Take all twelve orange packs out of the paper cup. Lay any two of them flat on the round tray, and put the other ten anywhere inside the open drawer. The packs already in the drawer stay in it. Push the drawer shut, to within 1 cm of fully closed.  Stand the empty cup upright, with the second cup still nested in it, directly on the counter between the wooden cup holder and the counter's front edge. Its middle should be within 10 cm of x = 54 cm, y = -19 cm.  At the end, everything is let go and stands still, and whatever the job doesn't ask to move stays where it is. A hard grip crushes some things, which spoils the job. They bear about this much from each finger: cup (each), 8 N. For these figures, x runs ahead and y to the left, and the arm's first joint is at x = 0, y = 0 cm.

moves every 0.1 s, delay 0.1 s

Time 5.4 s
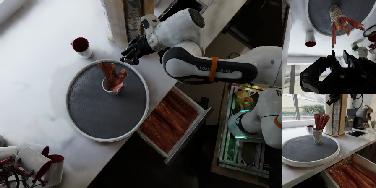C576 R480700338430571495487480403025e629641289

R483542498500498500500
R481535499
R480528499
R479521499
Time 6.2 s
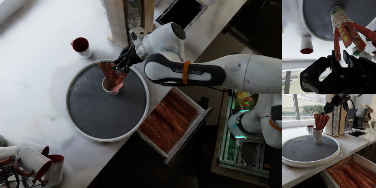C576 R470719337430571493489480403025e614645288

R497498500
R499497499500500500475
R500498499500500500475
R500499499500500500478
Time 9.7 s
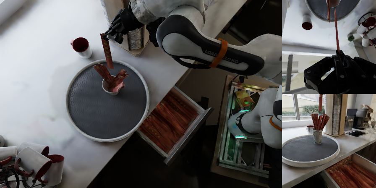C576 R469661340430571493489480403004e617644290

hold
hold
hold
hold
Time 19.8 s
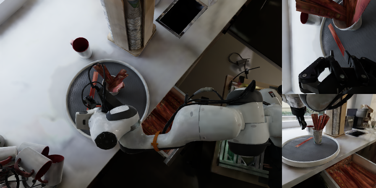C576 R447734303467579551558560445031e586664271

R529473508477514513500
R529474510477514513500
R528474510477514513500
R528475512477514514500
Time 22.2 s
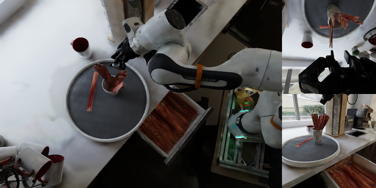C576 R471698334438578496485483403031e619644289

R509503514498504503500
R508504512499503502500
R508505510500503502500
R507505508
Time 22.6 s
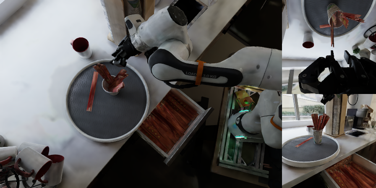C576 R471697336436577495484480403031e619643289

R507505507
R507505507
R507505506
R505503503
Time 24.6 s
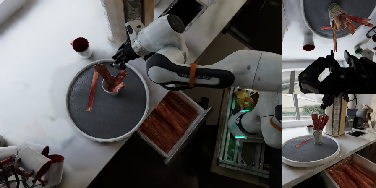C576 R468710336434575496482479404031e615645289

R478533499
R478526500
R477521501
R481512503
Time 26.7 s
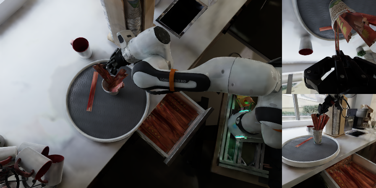C576 R460721336433574496482479404003e605649289

R492452510
R491437513
R491426514
R492423514
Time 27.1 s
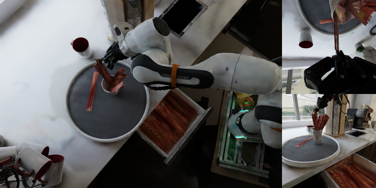C576 R456705339432573496484479404003e605649290

R495423511500501497497
R497424508500502497497
R498427506500502496497
R498429505500502496497
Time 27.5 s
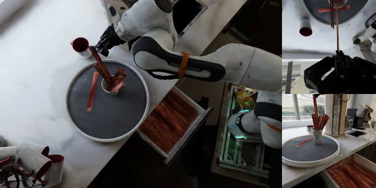C576 R455683341431572495485478404003e605650291

R498441505501502496497
R497453506501503496497
R497473507501503496497
R497489507502504496497
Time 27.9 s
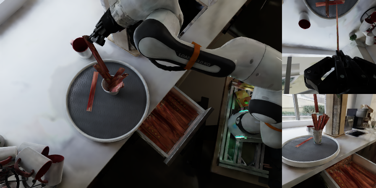C576 R455663340431572493486478404003e602652293

R499498507502504496497
R501501505501504496497
R503500504501503496497
R505499504501503496497
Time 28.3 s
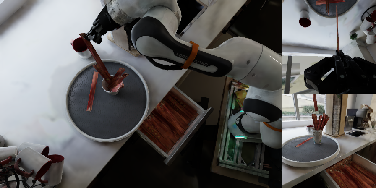C576 R454663341432573494485479403003e600653294

R504498503501502497497
R503499502
hold
hold
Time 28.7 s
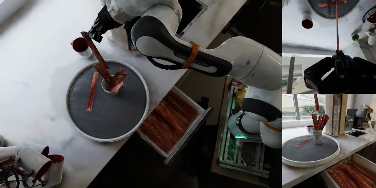C576 R455663342434575496483480404003e599654294

hold
hold
hold
hold
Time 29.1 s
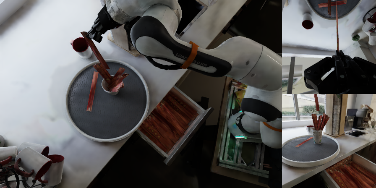C576 R455663342434575496482480404003e599654294

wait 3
R500496486499499501497
R501492472
R501490459499497500497
R504489452500496500497
R506491449500496500497
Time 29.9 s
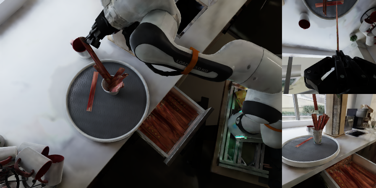C576 R453661335434575495484480403003e599653292

R508495463499497499497
R509500463500496498497
R509503461501495498497
R510506454501494496497
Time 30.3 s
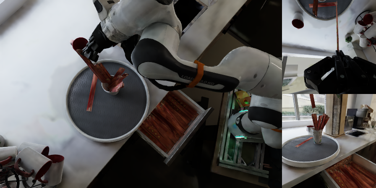C576 R453659322435576494488482402003e602651289

R510505462501495497497
R511510461502494496497
R512515461504493494497
R513519456505492492497
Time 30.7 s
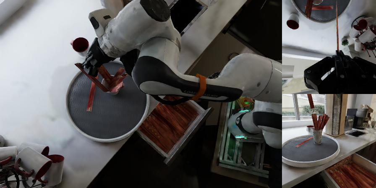C576 R454661310439579493493486401003e603650286

R511515464504494494497
R511520466506493493497
R513526468508492491497
R513530469508491491497
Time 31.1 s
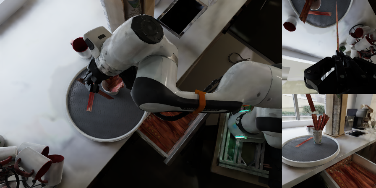C576 R455665301444583495498493400003e603650284

R512535469510490490497
R512540472511489489497
R510536477511489490497
R509539481512489489497
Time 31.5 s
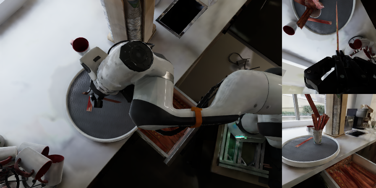C576 R458676292455589501506504400003e602651281

R508543484513488488497
R507538487511489490497
R506541488511489490497
R507544489512488489497
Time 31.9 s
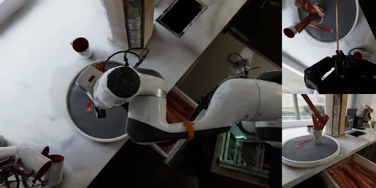C576 R459686289463593508514514402003e600652278

R507539491511489490497
R507541491512489489497
R508544493513488488497
R507539494511489489497
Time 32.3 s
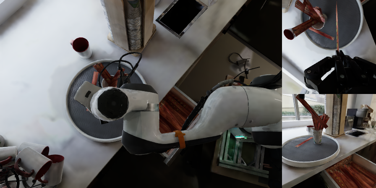C576 R460699287473594519525526407003e597654276

R507542494512489489497
R507544495512489488497
R508540495511489489497
R507543494511489488497
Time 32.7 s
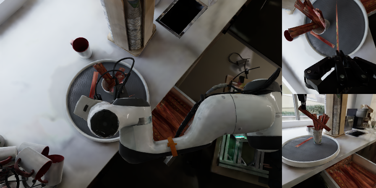C576 R462712287482594530535534413003e593657273

R508545495512488488497
R507540495511489489497
R507543495511489488497
R508545495512489487497
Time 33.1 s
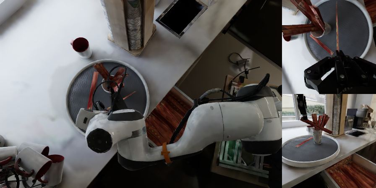C576 R463724286489591541545541421003e589661270

R508540496511490488497
R507542495511489488497
R507544495512489487497
R507540496510490488497
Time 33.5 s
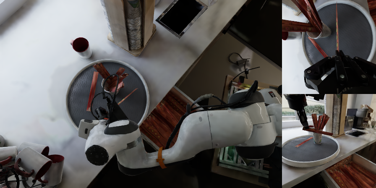C576 R464736286495585552555546430003e585665266

R507543496511490487497
R507545496512489486497
R507539497511490488497
R506540496509491489497
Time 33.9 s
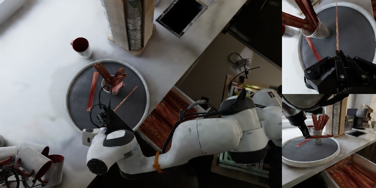C576 R465749286499578562565547441003e581671263

R505538497506493491497
R504533498505494492497
R503529499503495494497
R502524498501496496497
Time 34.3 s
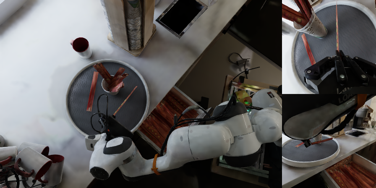C576 R466758285501574567570547447003e579675260

R501521497500497497497
R500516497499497498497
R499514496498497499497
R498514496498497500497
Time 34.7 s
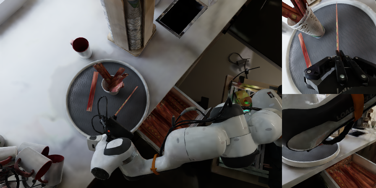C576 R467763286503573569572546448003e577678260

R498514496498497500497
R498516496498498500497
R498517497
R498515497
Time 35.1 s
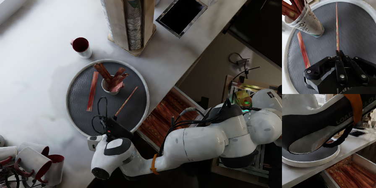C576 R467765286503573569572546448003e577679259

R498512496498498501497
R498509496498498501497
R498507496498498501497
R498506496498498500497
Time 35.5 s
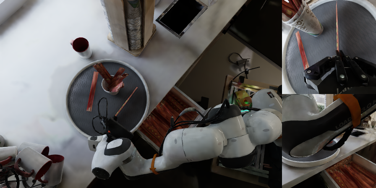C576 R467767286503573569572546448003e576679259

R498506497498498500497
R499506497
R501505498
R502504499
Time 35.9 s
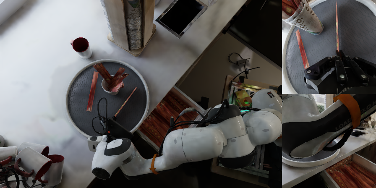C576 R466768285502573568573546449003e576680259

R502502499
R502500499
hold
hold
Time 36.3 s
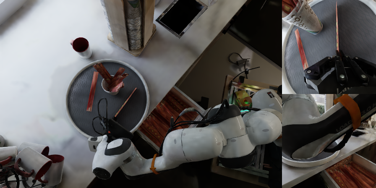C576 R466769285502573568573546449003e576680259

hold
R501498500
R501498500
R501498500
R501498500
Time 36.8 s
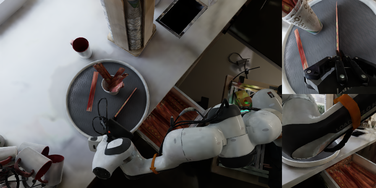C576 R466769285502574568573545449003e576680260

hold
hold
hold
hold
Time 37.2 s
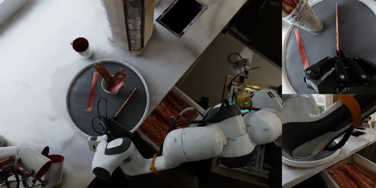C576 R467768285502574568573545449003e576679260

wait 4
R500500499500500500522
R500500499500500500522
R500500499500500500521
R500500500500500500511
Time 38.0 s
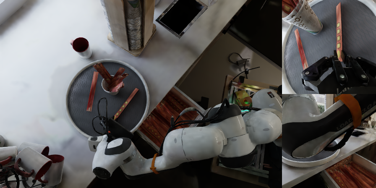C576 R467768285502574568573545449019e576679260

hold
hold
hold
hold
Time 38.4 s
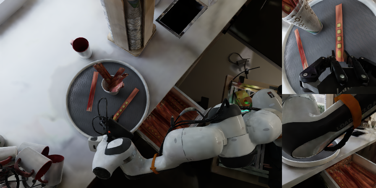C576 R467768285502574568573545449026e576679260

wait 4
R501486496
R501472491
R501451493499502504500
R501434496498505507500
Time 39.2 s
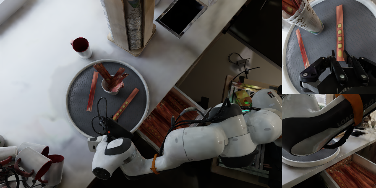C576 R466765284501574567573545449026e577677260

R501429507496509513500
R501430517495512517500
R503439523494515520500
R505448526493516522500
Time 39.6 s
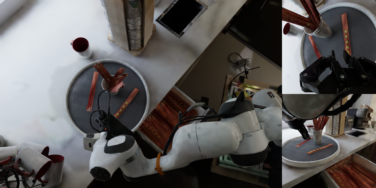C576 R465743286495576565563552443026e583669263

R504457523493516523508
R504462520493516524508
R504466516493516524506
R504468514494516524500
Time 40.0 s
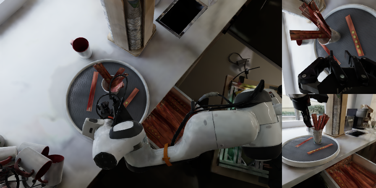C576 R465726295486578561538561430034e592659268

R505470513494516524500
R505472513495516524500
R505475512496516524506
R506477510497516524506
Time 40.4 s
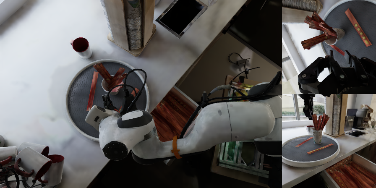C576 R466717298477578558512561422035e599653271

R507480508498516524505
R507483506498516524500
R508486504498517524500
R508489503497517524500
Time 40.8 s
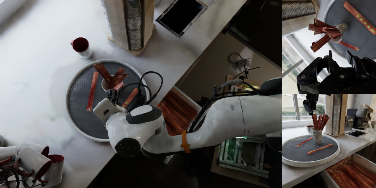C576 R467711301469574560484558420040e606649273

R508492501497517524507
R508493501497517523507
R509496499498517523505
R509498498498517523500
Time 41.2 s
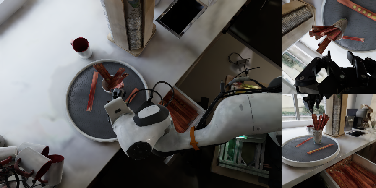C576 R470710301464569563458548423047e611646274

R509501497498517524500
R509503496498517524500
R509504495497517523506
R509505494497517523506
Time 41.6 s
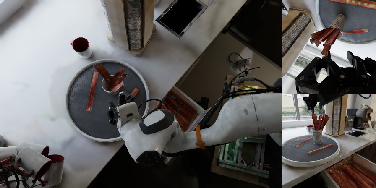C576 R473711299461564567438536430048e614645275

R510505494498518523505
R511505495498519523500
R512504495499519523510
R512503495499519523510
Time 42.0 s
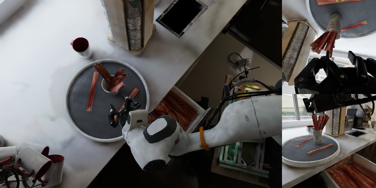C576 R476714296460558571421518441054e615645274

R512502495499519522508
R511501496500518521500
R507499498501514517500
R505498498501512515500
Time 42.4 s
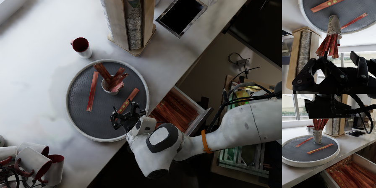C576 R480717294462553576410499456063e616644273

R504498499501512514500
R503498499501512514500
R501498498502510511500
R500499498502510511500
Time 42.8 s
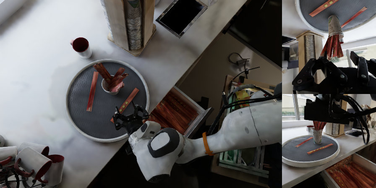C576 R483718293464551578407487466063e616645272

R500499498503510511500
R498498499503508509500
R496497500504505506500
R494496501504503504500
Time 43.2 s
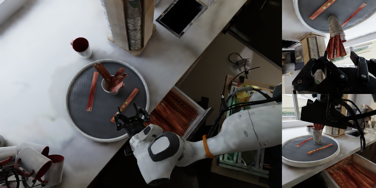C576 R484720292466549580406479473063e615645271

R494495501504502503500
R494495501504502503500
R494495501504502503500
R494496501503502502500
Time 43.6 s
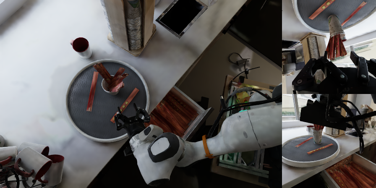C576 R484719293466548581406478473063e615645271

R494496500
R495497500
R496497500
R498499500
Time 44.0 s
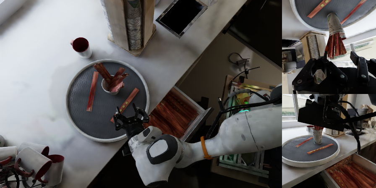C576 R483719292466545582406477474063e614646270

hold
hold
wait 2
R497508509
R493515516
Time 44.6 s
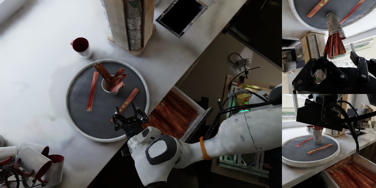C576 R482718293466545583406477475063e612646269

R488525525
R482532529
R482532528
R481530528498499500500
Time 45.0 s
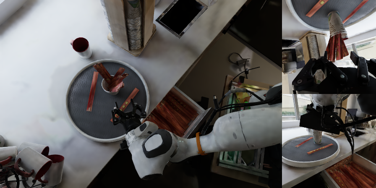C576 R480725301468544584406478476063e609648269

R481527528
R481522525
R483519523
R484516521498498501500
